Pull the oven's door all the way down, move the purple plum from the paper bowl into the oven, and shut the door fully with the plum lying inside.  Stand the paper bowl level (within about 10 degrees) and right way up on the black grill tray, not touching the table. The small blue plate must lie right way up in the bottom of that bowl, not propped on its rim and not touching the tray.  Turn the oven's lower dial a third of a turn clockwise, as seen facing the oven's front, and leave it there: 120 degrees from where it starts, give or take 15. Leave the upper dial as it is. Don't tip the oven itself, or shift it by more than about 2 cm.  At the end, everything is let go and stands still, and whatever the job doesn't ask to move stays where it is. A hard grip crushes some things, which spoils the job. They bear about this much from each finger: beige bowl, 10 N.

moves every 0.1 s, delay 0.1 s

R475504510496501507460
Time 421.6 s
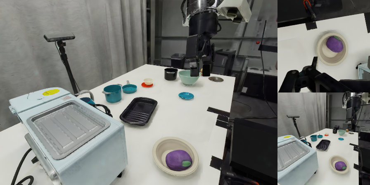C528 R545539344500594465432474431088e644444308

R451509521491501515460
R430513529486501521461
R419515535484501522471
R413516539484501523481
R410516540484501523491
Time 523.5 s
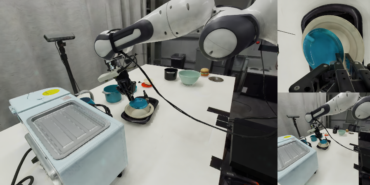C528 R488592407535592480421540545013e561507355

R500501498
hold
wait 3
R502508502
R504516504
R505524506
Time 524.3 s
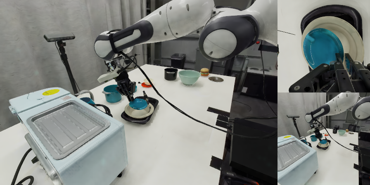C528 R488593407535591480421541545013e561508355

R505530508
R503528506
R502523504
R500517502
R498514501e499509501
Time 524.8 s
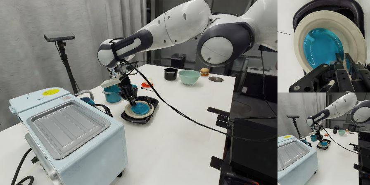C528 R490602409536591479422541546013e561512357

R498509501e499507501
R498506501e500505501
R498504501500499501514e500504501
R498503501500499501507e500504501
R498503502500499501507
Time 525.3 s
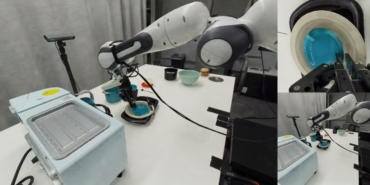C528 R490604409536591479422542546016e561513357

R498503502
R498503502
R498503502
R498502501
R499502501
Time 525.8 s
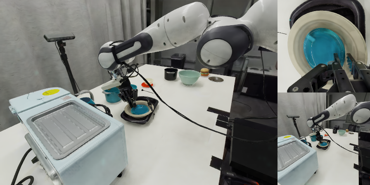C528 R490604409536591479421541546019e561513357

hold
hold
hold
R498497501
R496492502
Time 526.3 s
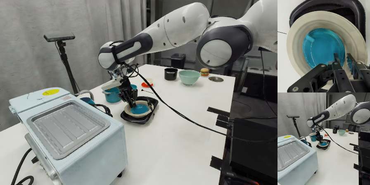C528 R489604409535591480421541545019e561514357

R495484502
R496476502
R498467501
R499462500
R500452500499500498540
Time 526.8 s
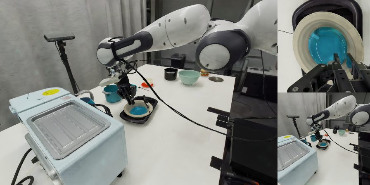C528 R487599411534592480420540545019e561516358

R500444499499500498540
R500438499500501498540
R501435499501501501540
R503452497501501500540
R504468496500501499539
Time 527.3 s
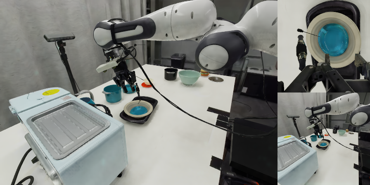C528 R486580412533593481419538545054e562517359

R505482495499501498529
R506490494499501497520
R507492494499501497511
R507492494499501497500
R505492495
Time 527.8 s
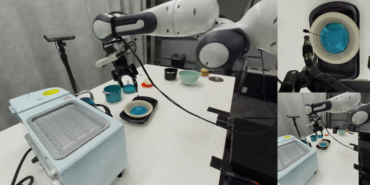C528 R486576412532593481419537545088e562516360

R503492496
R501494497
R501496498
hold
R500501499
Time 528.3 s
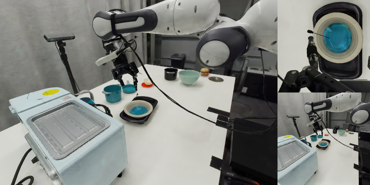C528 R487574411533592481419538545088e562515360

R500502499
R500502499
hold
hold
R499500502
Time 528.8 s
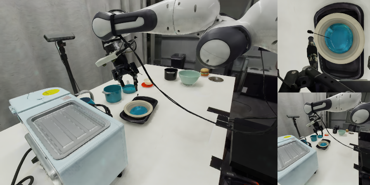C528 R487574410534592480420539545088e562514359

R499500502
R498501502
R498501502
R499501501
hold
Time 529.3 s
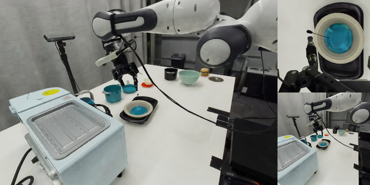C528 R487574410534592481420539545088e562514359

hold
hold
hold
hold
hold
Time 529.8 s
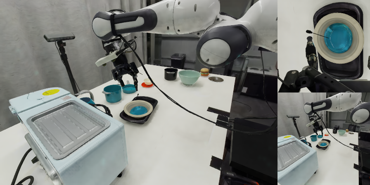C528 R487574410534592481420539545088e562514359

hold
hold
hold
hold
hold
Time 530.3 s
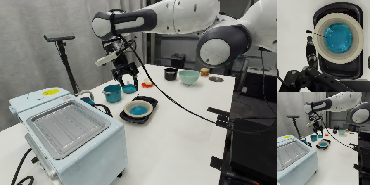C528 R487574410534592481420539545088e562514359

hold
hold
hold
hold
hold
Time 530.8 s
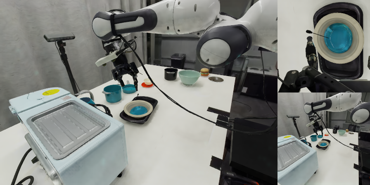C528 R487574410534592481420539545088e562514359

done
